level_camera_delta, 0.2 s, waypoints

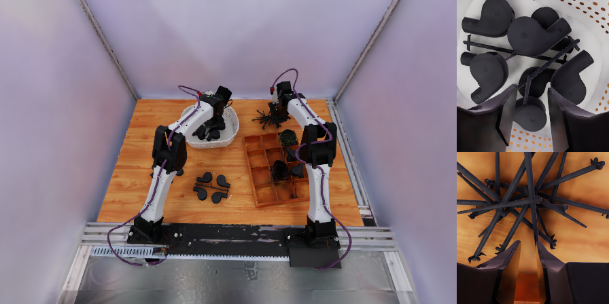R 228 811 657, -9 88 46, 98 0 19, 19. L -94 777 620, -26 81 52, 90 1 43, 34. Camera 853, -2 86 51, 100 2 0

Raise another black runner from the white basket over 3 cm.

R501456494502500500501 L494499510504496499501
